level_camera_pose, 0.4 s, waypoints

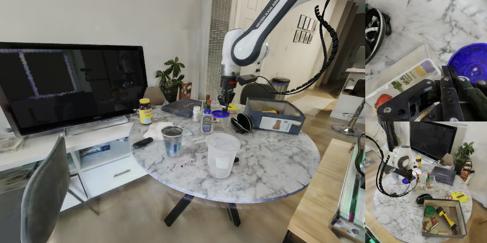R 217 267 693, 0 100 -1, -71 0 -70, 3. Camera 430, 0 43 90, 100 0 0
R554567423500600499429500430003

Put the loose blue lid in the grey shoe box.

R594561439500600500453500412000
